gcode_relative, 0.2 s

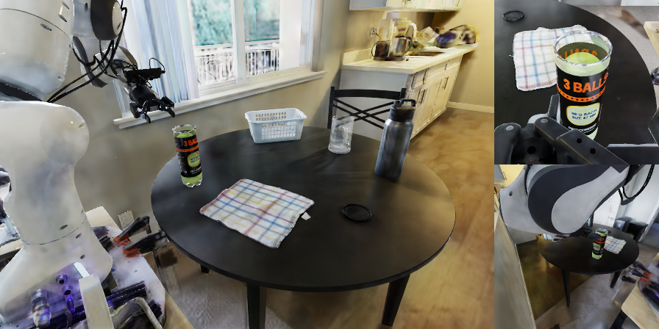R 395 294 232, 0 -90 -43, -100 0 0, 89. Camera 18 -572 500, 59 66 -46, 73 -68 -4

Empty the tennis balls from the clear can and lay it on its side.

G91 G1 X-1.0 Y2.3 Z-18.2 A-3.3 B-0.1 C1.7 S88.6
